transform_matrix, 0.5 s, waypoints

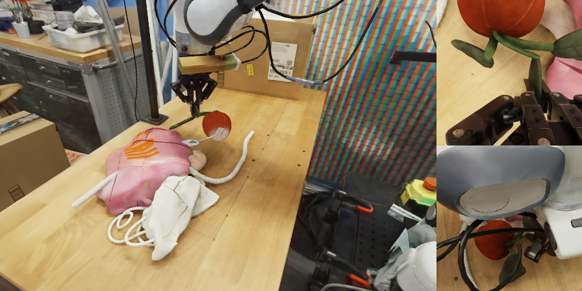R 668 -6 119, 2 -3 -100, 62 78 -1, 9. Camera 291 539 447, 39 -72 -57, -87 -50 4
matrix: -0.782 0.623 0.022 0.668 0.622 0.782 -0.028 -0.006 -0.035 -0.008 -0.999 0.119; gripper: 0.009

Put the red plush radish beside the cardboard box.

matrix: -0.798 0.602 -0.005 0.663 0.602 0.798 -0.001 -0.003 0.004 -0.004 -1.000 0.121; gripper: 0.000
